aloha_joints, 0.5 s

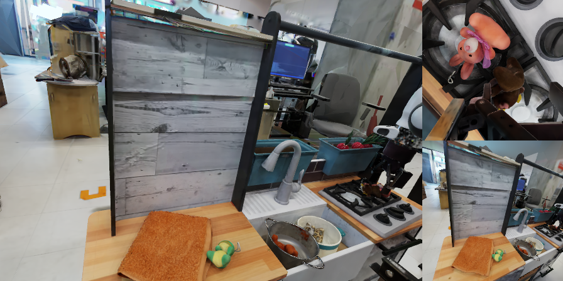R joints -53 70 29 -78 -41 140 -71, 616 -338 185, 4 2 -100, -88 48 -3, 71. Camera 256 483 525, 84 -38 -37, -36 -92 14
[-0.923, 1.230, 0.504, -1.366, -0.707, 2.446, -1.237, 0.78]

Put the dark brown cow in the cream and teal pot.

[-0.893, 1.307, 0.485, -1.282, -0.726, 2.477, -1.252, 0.78]
